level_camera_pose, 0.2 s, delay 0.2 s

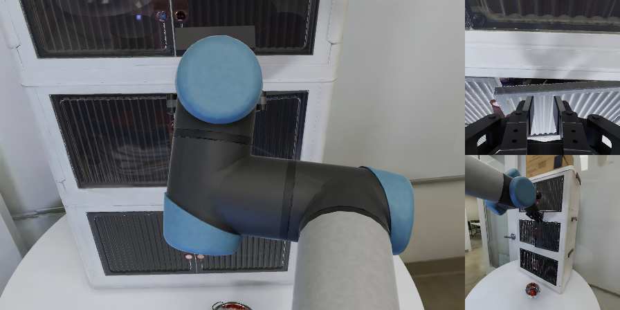R -26 429 572, -5 67 74, 100 1 6, 21. Camera 947, 0 67 74, 100 1 0
R493607393495567574600501506021

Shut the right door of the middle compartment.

R493608395495567574600501506021
